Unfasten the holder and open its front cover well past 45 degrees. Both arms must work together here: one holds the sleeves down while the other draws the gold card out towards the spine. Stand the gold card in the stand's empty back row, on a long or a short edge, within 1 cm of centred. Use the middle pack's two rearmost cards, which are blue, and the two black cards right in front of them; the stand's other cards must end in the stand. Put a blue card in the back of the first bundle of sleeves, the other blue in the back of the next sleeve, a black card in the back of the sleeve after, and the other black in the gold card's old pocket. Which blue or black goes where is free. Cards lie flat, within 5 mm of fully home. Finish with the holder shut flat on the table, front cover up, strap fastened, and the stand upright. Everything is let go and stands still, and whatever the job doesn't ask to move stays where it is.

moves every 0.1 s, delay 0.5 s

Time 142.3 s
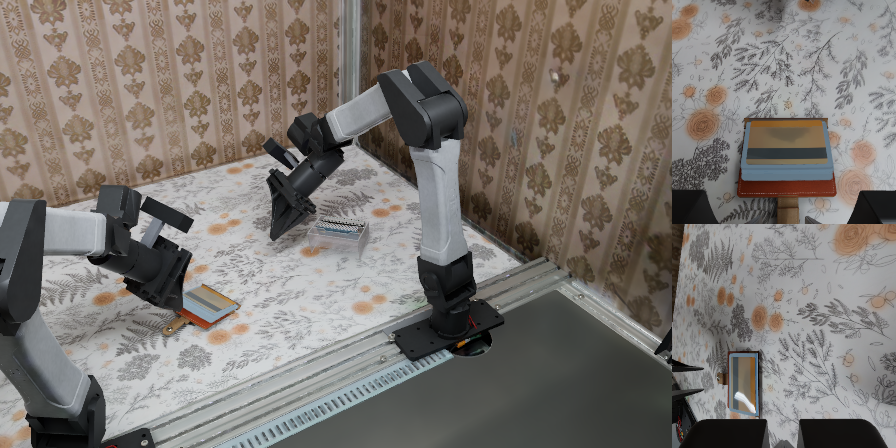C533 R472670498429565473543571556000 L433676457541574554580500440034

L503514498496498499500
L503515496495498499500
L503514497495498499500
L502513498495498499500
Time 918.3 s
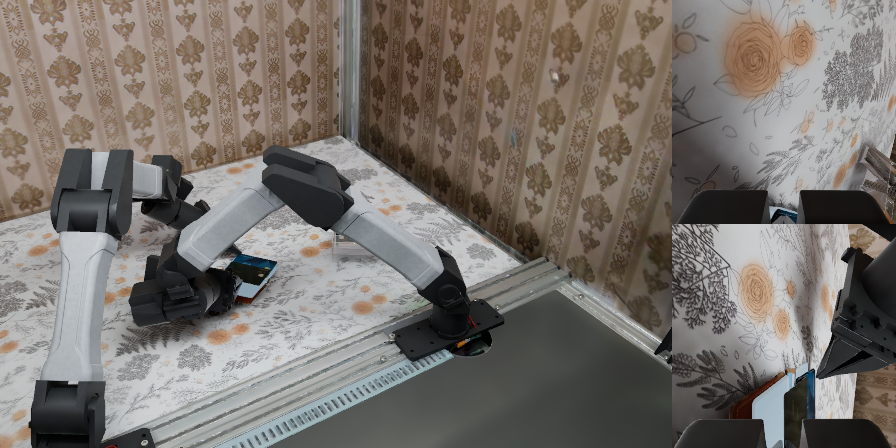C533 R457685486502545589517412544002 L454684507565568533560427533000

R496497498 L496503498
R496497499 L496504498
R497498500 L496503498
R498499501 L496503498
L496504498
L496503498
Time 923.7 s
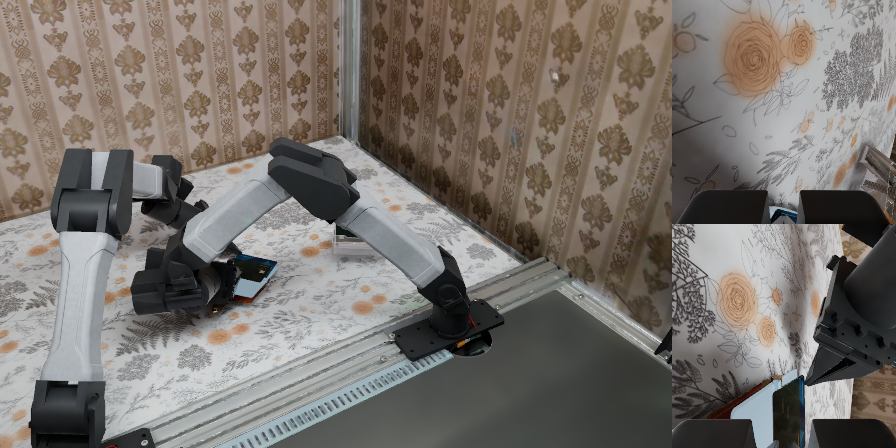C533 R456682488499544590517412544008 L454684507565568533560427533000

R499509489 L496503498
R500509491498496502495 L496503498
R501509493497492505495 L496503498
R508504495496489503500 L496503498
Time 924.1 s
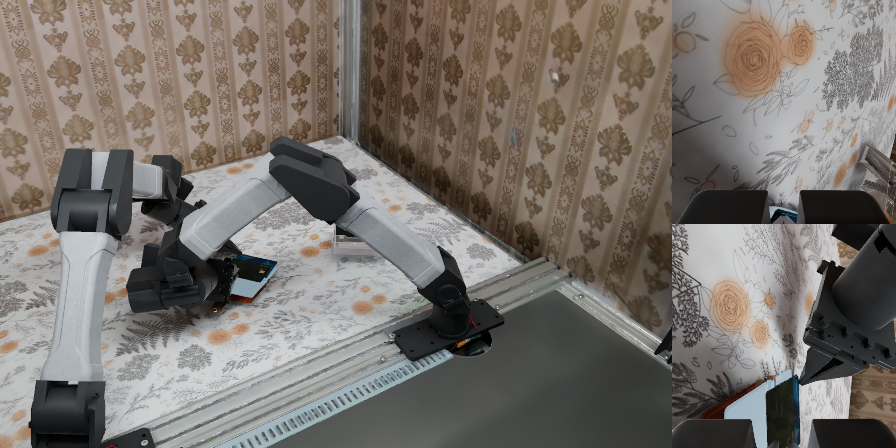C533 R455680487499544590519412544008 L454684507565568533560427533000

R511493496495488501500 L496503498
R508489495494487502500 L496503498
R508492495494486502500 L496504498
R510497494494485500500 L496503498
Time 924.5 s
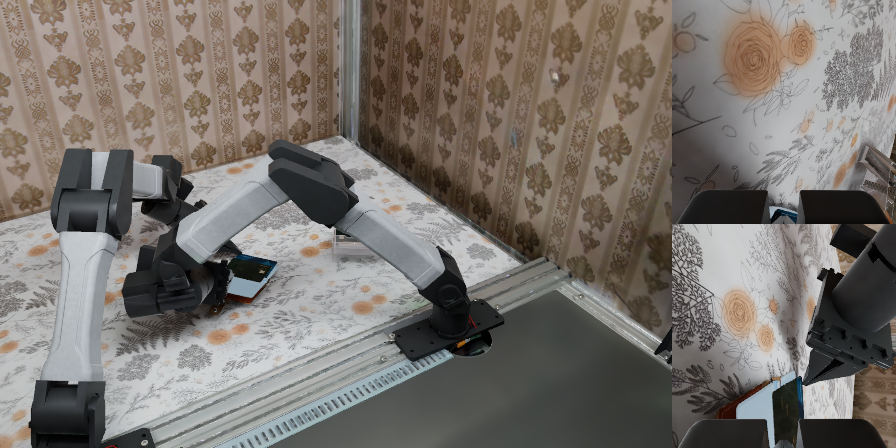C533 R453681484496544590522413544000 L454684507565568533560427533000

R512500494494484498500 L496503498
R511501494494484499500 L496503498
R509501493494483500500 L496503498
R508503494489486501500 L496503498
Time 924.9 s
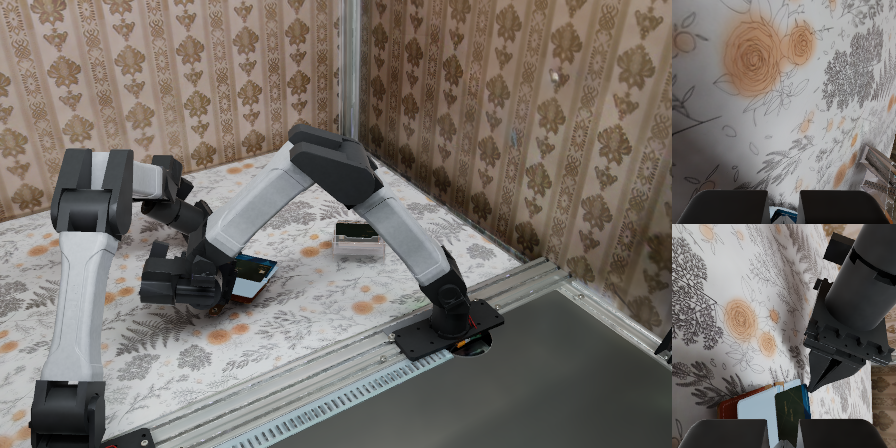C533 R453680484481545587529418549000 L454684507565568533560427533000

R508505496485489502500 L496503498
R505508497481491505500 L496503498
R505509499479493507500 L496503498
R506510500478493508500 L496503498
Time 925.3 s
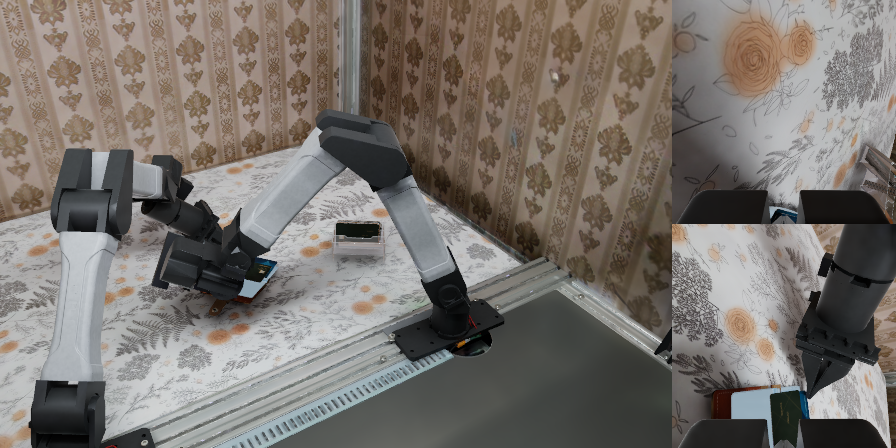C533 R454677484466546582530423556000 L454684507565568533560427533000

R505511497477493509500 L496503498
R504511496476493509500 L496503498
R504511494475493510500 L496503498
R502512493475494509500 L496503498
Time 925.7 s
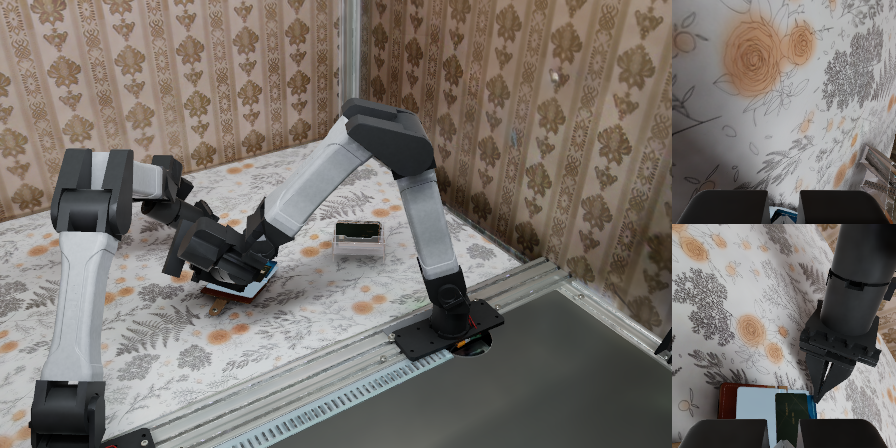C533 R455676483455553572529432568000 L454684507565568533560427533000

R501513492474495508500 L496503498
R500514491473495508500 L496503498
R500514491473496508500 L496503498
R501513490473496509500 L496503498
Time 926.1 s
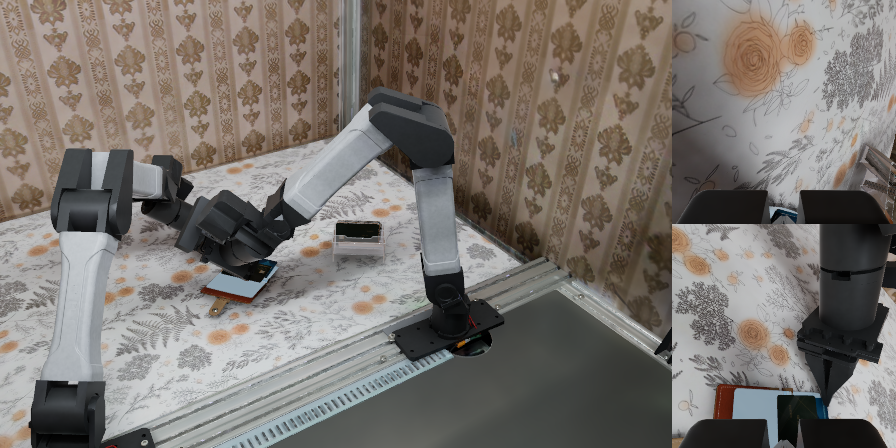C533 R456676485447561559533450580000 L454684507565568533560427533000

R500512489473496509500 L496503498
R502510487479496506500 L496503498
R503508487486496504500 L496503498
R503507487491496502500 L496503498
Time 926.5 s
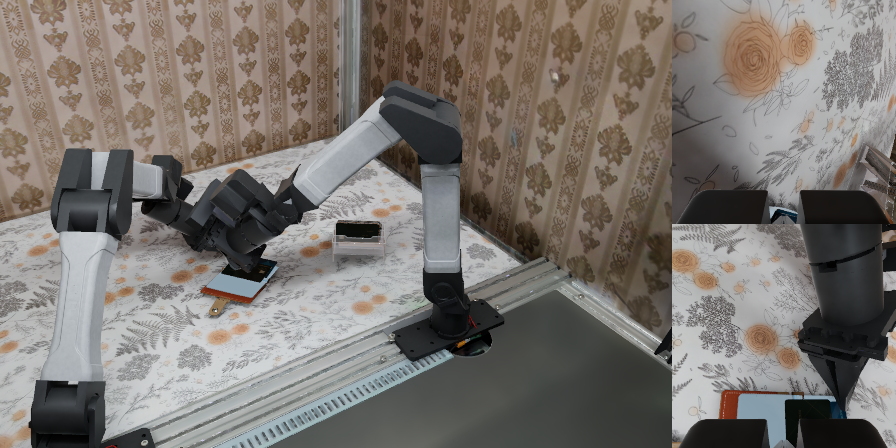C533 R455677486440567544535473590000 L454684507565568533560427533000

R505507490494497501500 L496503498
R507507493495498500500 L496503498
R507506495496499500500 L496503498
R506505497 L496503498
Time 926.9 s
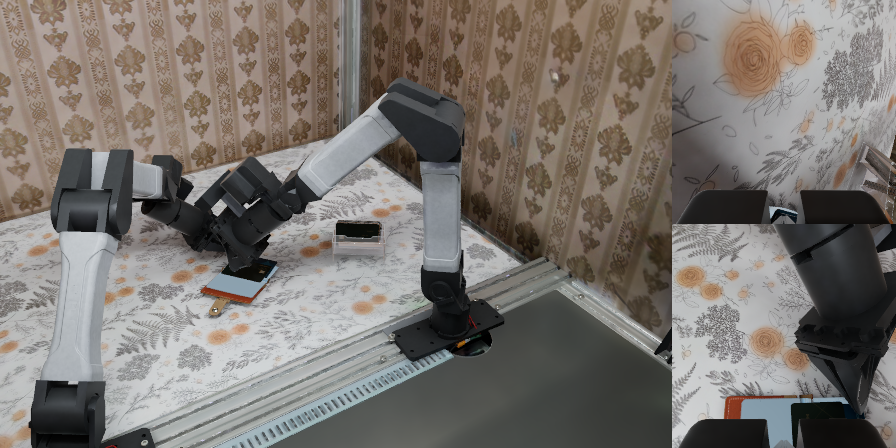C533 R454679486435570530536494593000 L454684507565568533560427533000

R503502498 L496503498
L496503498
L496503498
L496503498
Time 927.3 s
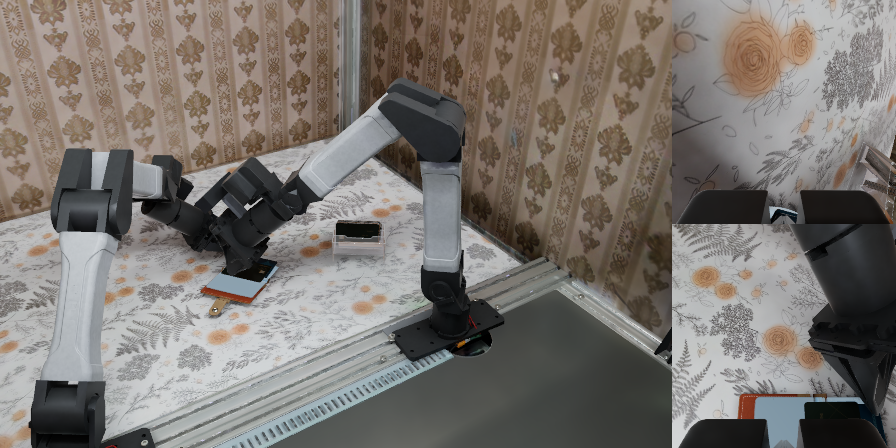C533 R454680484433570525534499594000 L454684507565568533560427533000

L496503498
L496503498
L496504498
L496503498
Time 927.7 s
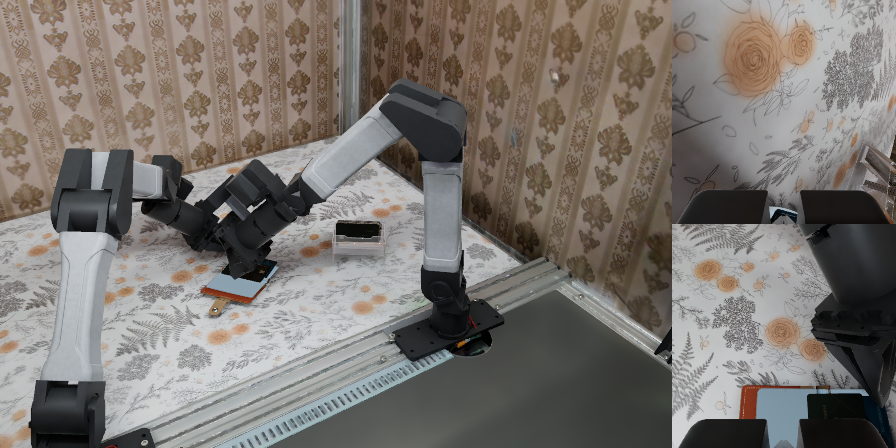C533 R455681483433571523534501594000 L454684507565568533560427533000

R501502503 L496503498
R501505504 L496503498
R502508505 L496503498
R502511504 L496503498
R503512502 L496503498
R503514500500499497500 L496503498
R503515499500498496500 L496503498
R503516500500498496500 L496503498
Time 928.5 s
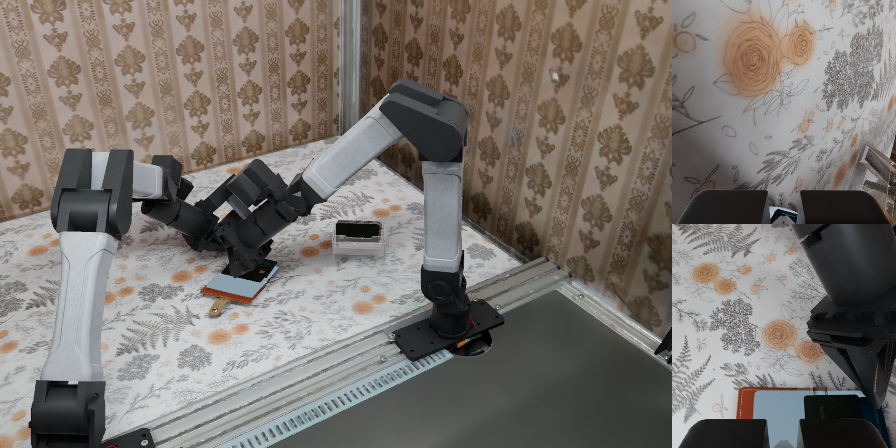C533 R455680484432570524535501594000 L454684507565568533560427533000

R503517500500498496500 L496503498
R504519500499498496500 L496503498
R505519501499498495500 L496503498
R505517502499498495500 L496504498
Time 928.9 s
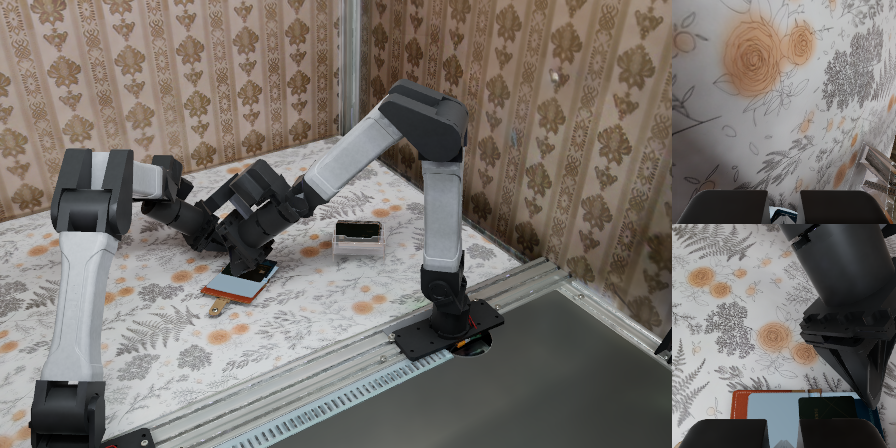C533 R455681485431568525535502593000 L454684507565568533560427533000

R505515503500498495500 L496503498
R505515503500498495500 L496503498
R505515503500498495500 L496503498
R505515503500498496500 L496503498
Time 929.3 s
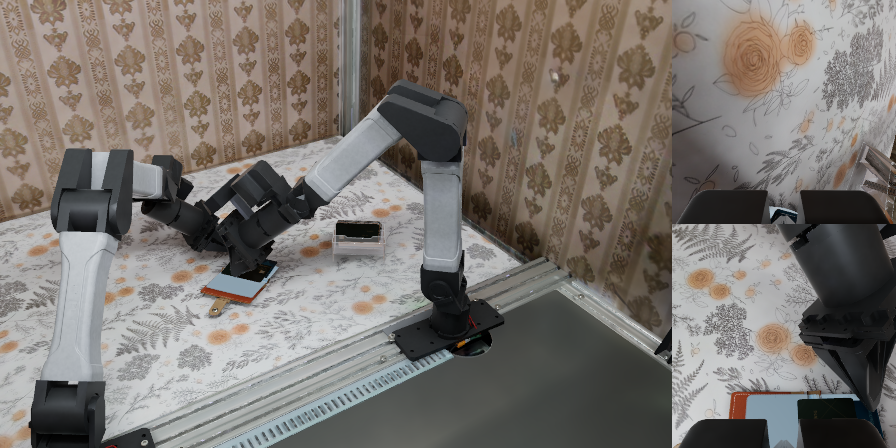C533 R455681486431568525535502594000 L454684507565568533560427533000

R505514503500498496500 L496503498
R505515503499498495500 L496503498
R505514503499498495500 L496503498
R504514503499498495500 L496503498
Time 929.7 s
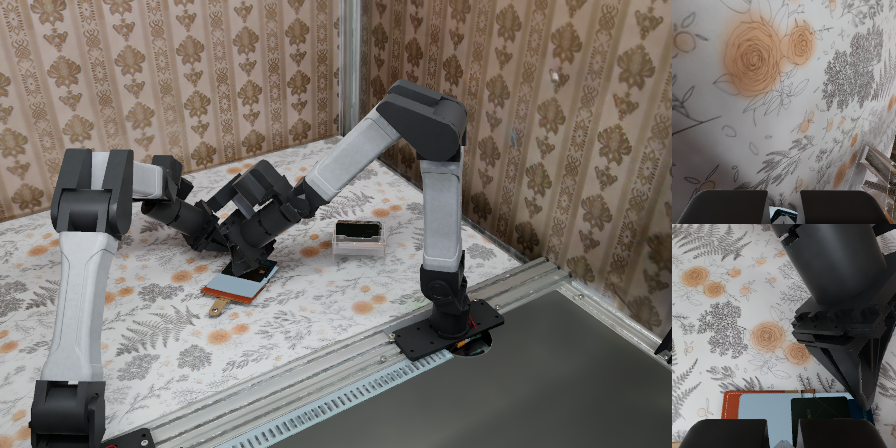C533 R455682487431568525536502593000 L454684507565568533560427533000

R504513502499498495500 L496503498
R504513502500497495500 L496503498
R504513502500497496500 L496503498
R504512502499498496500 L496503498
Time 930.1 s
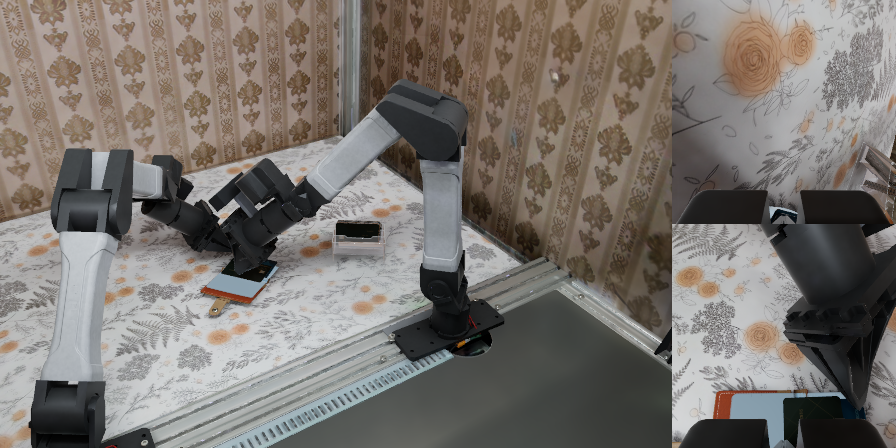C533 R456682489431568525536502593000 L454684507565568533560427533000

R504512502499498495500 L496503498
R504512502499498495500 L496503498
R503512500500498496500 L496503498
R502511500500498496500 L496503498
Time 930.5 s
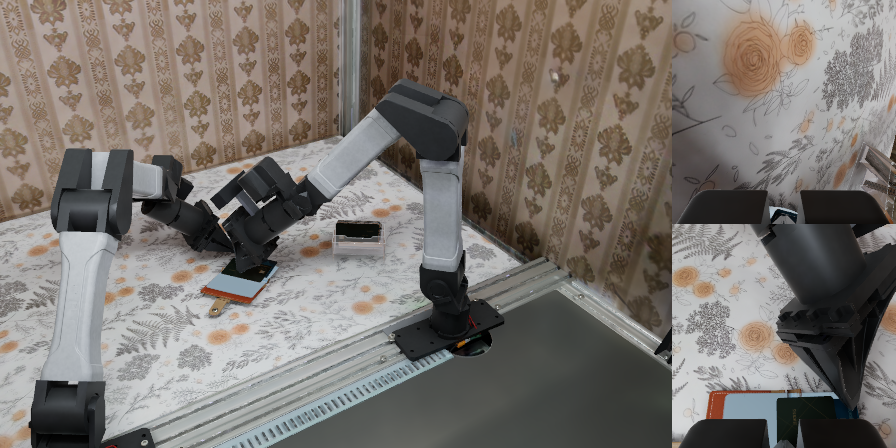C533 R456682490431568525536502593000 L454684507565568533560427533000

R502511499500498496500 L496503498
R501511499500498496500 L496503498
R501511499499498496500 L496503498
R501510499499498497500 L496503498
